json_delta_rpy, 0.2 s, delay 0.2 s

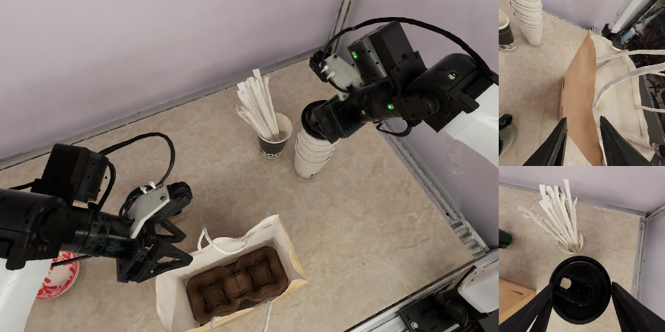R 417 -292 249, 53 13 -83, 25 -97 1, 77. L 290 54 256, -33 -68 -66, -90 3 43, 45. Camera 153 -1 762, 39 -18 -90, -42 -91 0

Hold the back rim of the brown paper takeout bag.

{"right": {"grip": 0.77}}
